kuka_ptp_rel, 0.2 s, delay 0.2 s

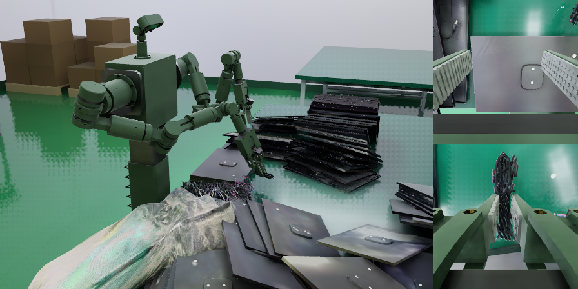R joints 157 -127 21 36 38 -71 -87, 508 118 69, 34 27 -90, -34 -86 -39, 14. L joints -124 -121 116 -124 38 154 -2, 379 315 213, 21 0 -98, 0 -100 0, 82. Camera 944 -1676 871, -32 88 -34, 94 34 0

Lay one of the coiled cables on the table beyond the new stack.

R: PTP_REL {A1 0.08, A2 -0.04, A3 -0.01, A4 -0.04, A5 0.09, A6 -0.04, A7 -0.07}
R: GRIP(9.9)
L: GRIP(85.0)
